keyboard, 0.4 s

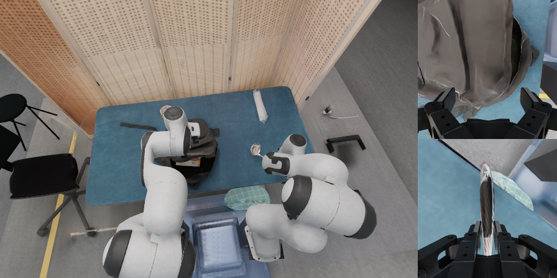R 357 1131 427, 1 100 0, -73 0 -69, 16. L -146 959 475, -1 100 7, 13 7 -99, 81. Camera 1225, -2 88 48, 100 2 0

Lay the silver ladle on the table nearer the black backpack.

R> x15
